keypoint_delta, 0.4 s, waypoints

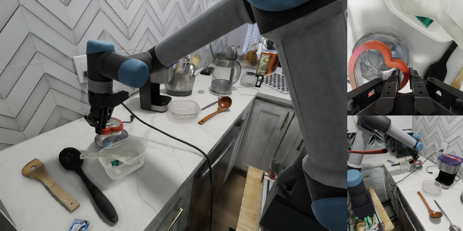R -260 370 509, -17 98 -5, -30 -10 -95, 14. Camera 472, 2 52 86, 100 -3 0

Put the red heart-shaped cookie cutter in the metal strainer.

R498501498496498486505501513
